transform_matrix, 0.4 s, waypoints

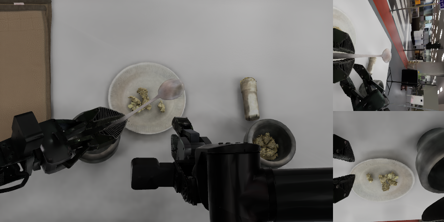R 437 -134 53, 66 11 -75, 75 -3 66, 25. L 426 -11 151, 43 -87 -24, -90 -44 0, 9. Camera 148 4 915, 36 -13 -92, -5 -99 12
right matrix: -0.046 0.752 0.657 0.437 0.994 -0.033 0.107 -0.134 0.102 0.658 -0.746 0.053; gripper: 0.025
left matrix: 0.107 -0.897 0.429 0.426 -0.215 -0.442 -0.871 -0.011 0.971 0.001 -0.240 0.151; gripper: 0.009

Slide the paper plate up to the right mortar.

right matrix: -0.244 0.697 0.674 0.421 0.970 0.173 0.172 -0.109 0.003 0.695 -0.719 0.051; gripper: 0.019
left matrix: 0.107 -0.897 0.430 0.426 -0.216 -0.443 -0.870 -0.011 0.971 0.000 -0.241 0.151; gripper: 0.000
